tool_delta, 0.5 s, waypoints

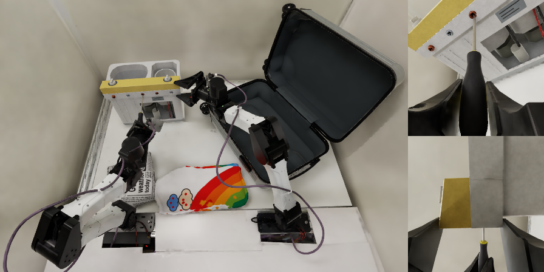R -123 698 674, -82 4 58, 2 100 -4, 70. L -271 719 508, -6 2 100, 80 60 3, 27. Camera 949, -2 85 53, 100 2 0

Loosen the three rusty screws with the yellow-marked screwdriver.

R504499499501500499459 L502497498501502500473
